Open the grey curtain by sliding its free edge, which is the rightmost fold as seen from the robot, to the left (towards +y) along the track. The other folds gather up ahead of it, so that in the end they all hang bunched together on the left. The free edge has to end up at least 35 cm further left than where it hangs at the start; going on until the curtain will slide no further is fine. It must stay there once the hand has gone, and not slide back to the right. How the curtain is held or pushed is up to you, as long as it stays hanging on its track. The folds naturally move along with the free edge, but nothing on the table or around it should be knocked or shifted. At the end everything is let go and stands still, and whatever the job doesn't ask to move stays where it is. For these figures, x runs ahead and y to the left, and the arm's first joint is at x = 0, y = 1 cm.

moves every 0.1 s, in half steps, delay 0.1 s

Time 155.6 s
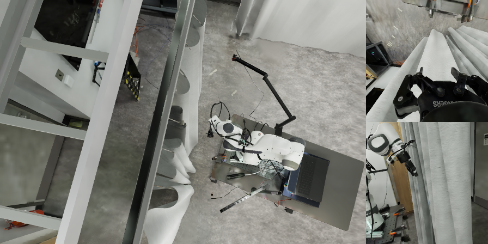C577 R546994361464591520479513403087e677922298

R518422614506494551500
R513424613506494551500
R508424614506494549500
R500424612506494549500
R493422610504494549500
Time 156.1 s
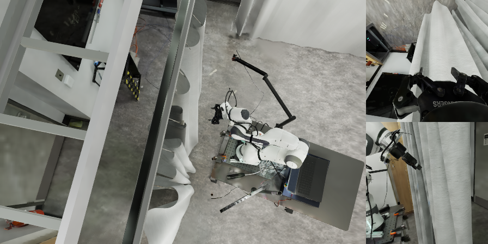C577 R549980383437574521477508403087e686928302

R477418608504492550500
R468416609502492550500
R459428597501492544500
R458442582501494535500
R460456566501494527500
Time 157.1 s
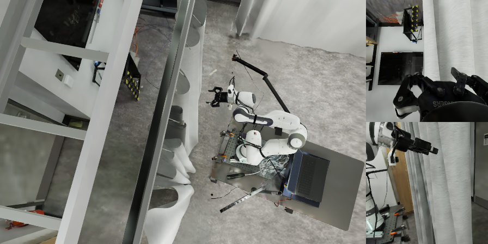C577 R540962407412543518480500402087e690932330

R481486526502500509500
R483486525502500509500
R483486525502500509500
R486488523502500507500
R489492518502498507500
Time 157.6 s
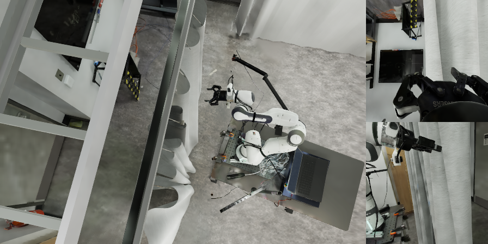C577 R537960410410539518480499402087e690933334

R494494515
R497494514
R497494512
R498492510
R498494508
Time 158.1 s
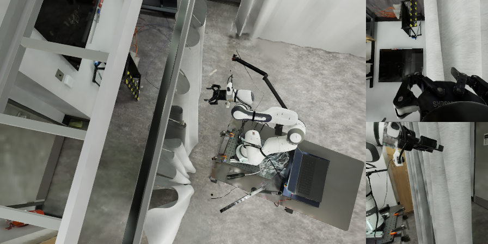C577 R536960411409538518480499402087e689934336

R499496506
hold
hold
hold
hold
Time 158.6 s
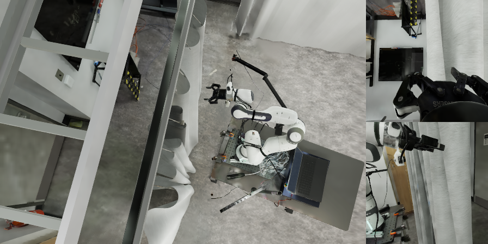C577 R536959412409537518481499402087e689934338

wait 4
R472502497
R447502499
R432502501
R443506506
R449506514501504494500
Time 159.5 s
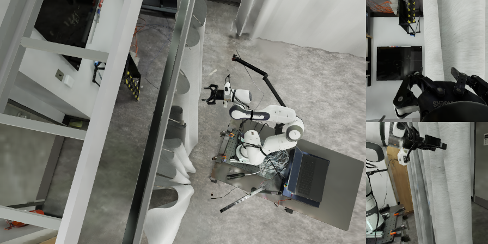C577 R529959410408535516483499402087e686933342

R458504520501506494500
R462504521501506494500
R464504520500506494500
R468504519499506496500
R471502517499506496500
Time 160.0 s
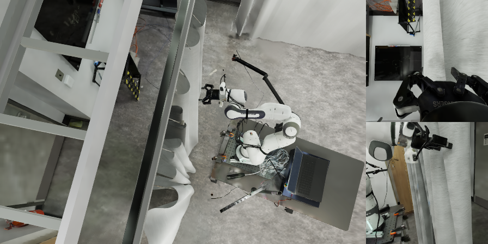C577 R523959411408535517482500402087e680929347

R473502516499506496500
R475502516497506495500
R476502514497506495500
R480502513499504498500
R484502513499504498460
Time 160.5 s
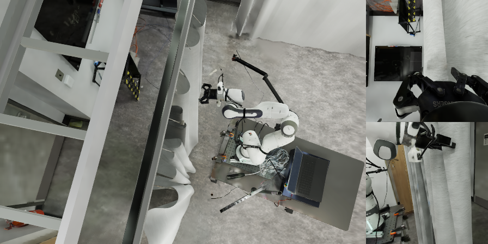C577 R519959412408536517482501402087e677927349

R491502512499504498460
R493500511499504498460
R496500509499504498460
R496500509499504498460
R494502507499504498460
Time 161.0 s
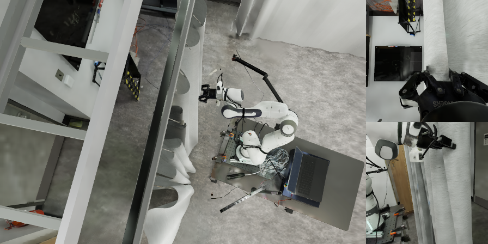C577 R519959413408536517482500402045e675927350

R495502505499504498460
R497500503500502498465
R498500500500502498475
R500498498500500500484
R501498496500500500489
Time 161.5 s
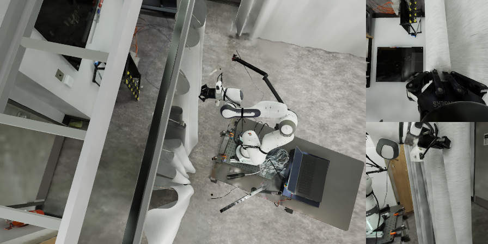C577 R518960414409537519480500402011e674925349

R503498497500500500489
R503498497500500500490
R503498497
R503498497
R503498497
R503498497
R503498497
R503498497
R503498497
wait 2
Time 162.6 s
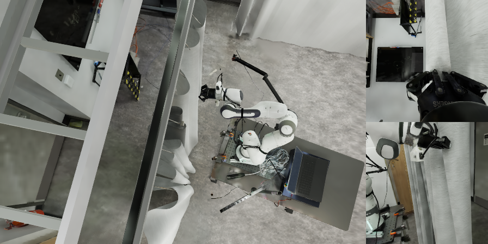C577 R518960413409538519480500402010e674925349

R496498476500498500490
R489498454500496502490
R484498426500494502490
R478498408500494502490
R477498397500494502490
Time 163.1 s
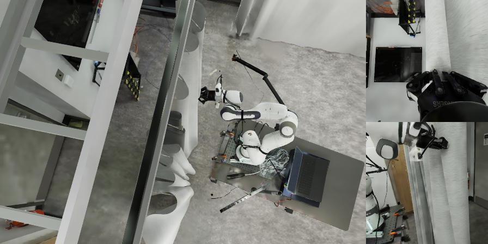C577 R516960406409538517482500402010e674924347

R483498421
R482498423500496502490
R482496423500496502490
R481496415500496502490
R485496430
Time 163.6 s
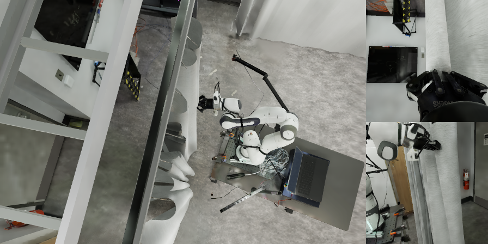C577 R513960389408538513486501401010e674922343

R483496428498496501490
R482496425
R480496416497496503490
R482496432
R483496430497496503490
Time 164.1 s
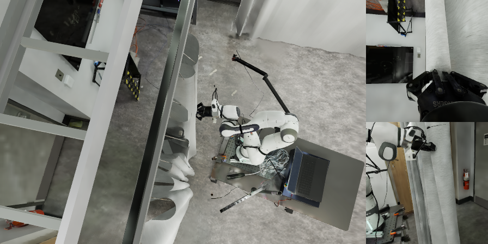C577 R509960374408538510490501401010e672920339

R483496428
R482494417497496503490
R486494433
R485494430
R483494430497498503490
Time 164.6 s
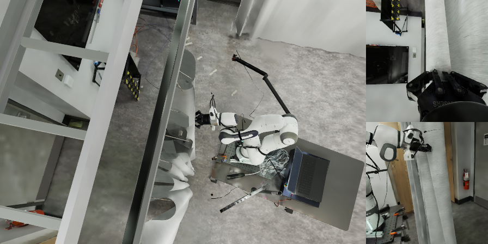C577 R506960360408538507493501400010e670917335

R481494419
R483494436
R484494434497498503490
R482494432
R481494421497498503490
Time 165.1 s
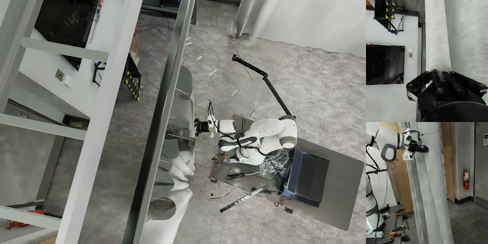C577 R503960345408538504496501400010e666914331

R483494436
R482494433497498503490
R482494433
R481494423497498503490
R483494438
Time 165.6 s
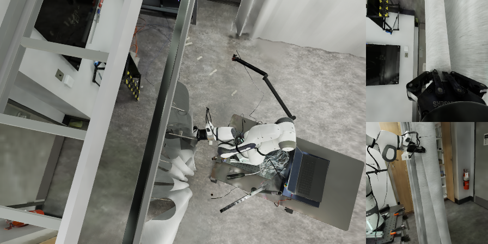C577 R500960330408538501500501400010e662911326

R479492435497498503490
R478492432497498503490
R475492428
R475492438498498501490
R475492446
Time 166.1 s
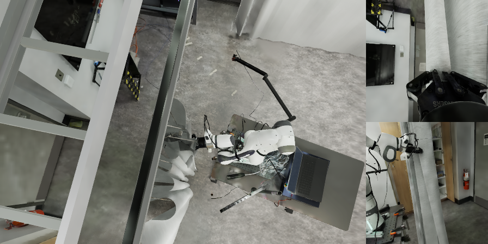C577 R498960315407538497503500400010e659909321

R476492455500500502490
R477492461
R478492465500500502490
R480492472e473492491
R483492479
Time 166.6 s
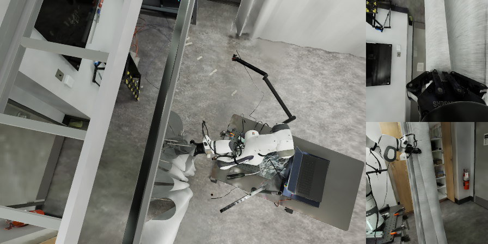C577 R496960306407538496504500400010e656908316

R484492481
R485492480500498502490
R484492481
R486492484
R487492484
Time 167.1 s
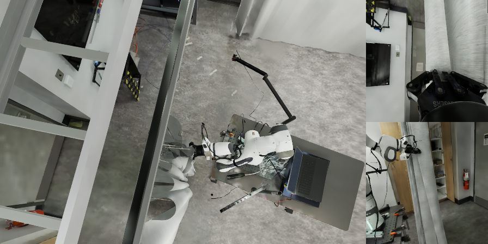C577 R495960303407538496505500400010e654907315

R488492489
R489492493
R490492498
R490492499
R492492500
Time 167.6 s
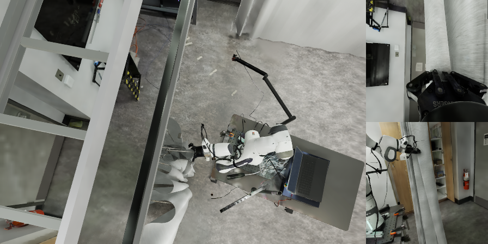C577 R494960302407538495505500400010e653907314

R492492500
R492492500
R494492499
R497492497
R499492496
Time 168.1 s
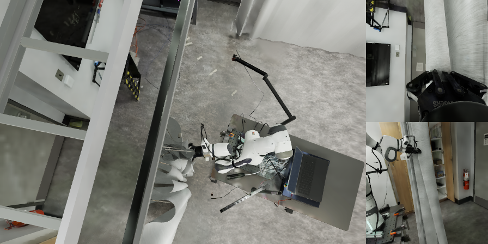C577 R493960302407537496504500400010e652907314

R501492496
R501492496
R502492499
R502492500
R502492500
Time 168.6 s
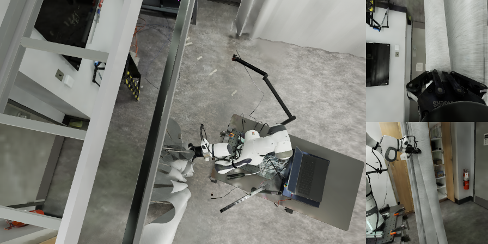C577 R493960301407538496505500400010e652907314

R501492502
R502492507500500502540
R503492511500500502540
R511492523500500502540
R518508534501500496540
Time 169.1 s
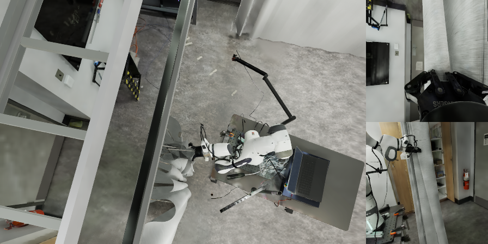C577 R492956302406535495505498400030e653907315

R541516543504500493540
R560518546505498489540
R587516539505496487539
R607512535506496485530
R611512533506498485520
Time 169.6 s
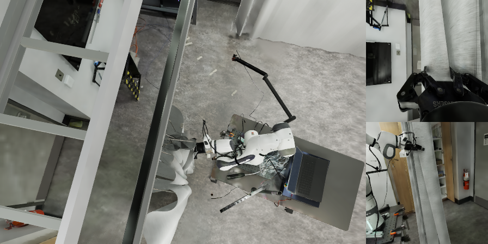C577 R498952307407536494505496400076e663911318

R614512531508500484512
R607516527508500484500
R594522526510502484500
R580528527510504486500
R563536527509506488500
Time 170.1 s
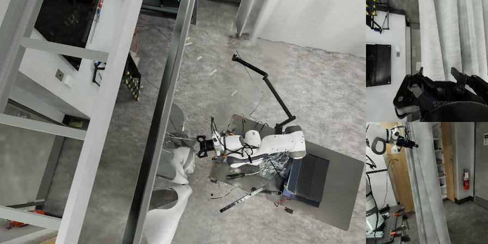C577 R513945309408539491508496400087e683923316

R551540525509506488500
R542542523508506485500
R535542523508506485500
R533542525509508488500
R531542524509508488500e527536451
